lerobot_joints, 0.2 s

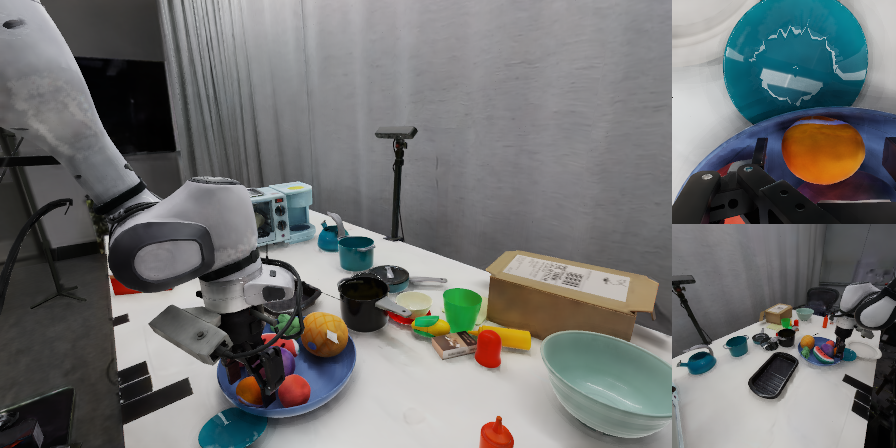R joints 0 13 -3 -145 0 159 -22, 460 -23 32, 0 -1 -100, -34 94 -1, 81. Camera 353 -469 440, 52 80 -29, 83 -56 -5
{"j1.pos": 0.4, "j2.pos": 12.9, "j3.pos": -2.8, "j4.pos": -144.8, "j5.pos": 0.0, "j6.pos": 158.6, "j7.pos": -21.7, "grip.pos": 92}

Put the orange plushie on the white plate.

{"j1.pos": -0.1, "j2.pos": 13.6, "j3.pos": -2.4, "j4.pos": -144.3, "j5.pos": 1.1, "j6.pos": 158.7, "j7.pos": -22.4, "grip.pos": 93}
